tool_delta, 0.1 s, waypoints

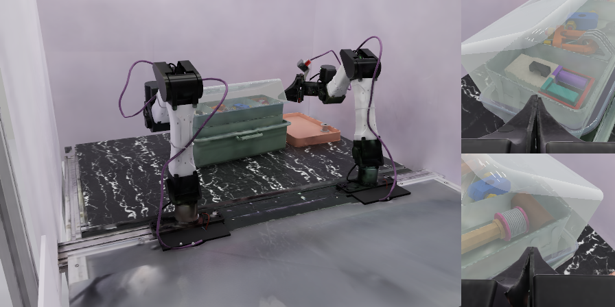R 206 377 1593, -99 -3 15, 15 -15 98, 0. L -160 361 1353, 45 -7 89, 89 11 -45, 0. Camera 583, 0 37 93, 100 0 0

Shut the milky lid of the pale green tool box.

R462485491501492516500 L452515495498489489500
